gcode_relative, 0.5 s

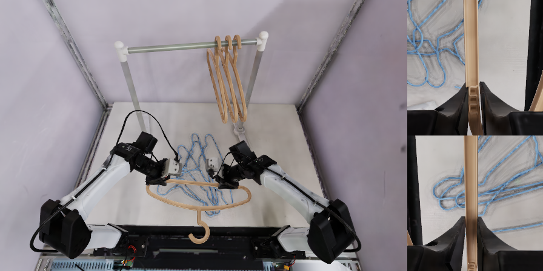R 212 -76 141, 0 68 -73, 100 -2 -2, 13. L 215 141 156, -4 -60 -80, -100 4 3, 12. Camera -116 -4 958, 57 0 -82, 1 -100 1

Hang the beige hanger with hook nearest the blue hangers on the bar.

T1 G91 G1 X-1.1 Y-10.2 Z11.9 A0.0 B0.0 C0.0 S37.3
T2 G91 G1 X-0.3 Y-0.2 Z-0.1 A0.0 B0.0 C0.0 S0.0
